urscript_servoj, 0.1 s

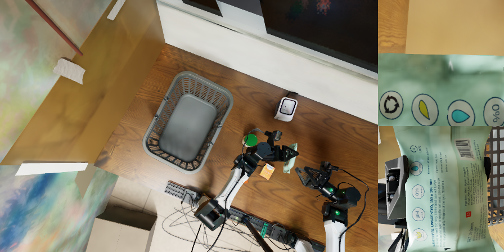R joints 2 75 51 10 -69 79, 323 -74 324, 32 94 -10, -4 -9 -99, 96. L joints -19 88 61 13 49 -81, 370 -9 313, 36 -92 -16, 6 -14 99, 66. Camera 180 396 1390, 13 5 -99, 37 -93 0
servoj([0.0279, 1.3036, 0.8916, 0.1691, -1.1965, 1.3780]) # right
rq_move(2) # right
servoj([-0.3274, 1.5286, 1.0693, 0.2270, 0.8603, -1.4085]) # left
rq_move(81) # left

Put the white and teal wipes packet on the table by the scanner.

servoj([0.0259, 1.2937, 0.9067, 0.1609, -1.1927, 1.3756]) # right
rq_move(0) # right
servoj([-0.3268, 1.5110, 1.0770, 0.2346, 0.8676, -1.4064]) # left
rq_move(107) # left
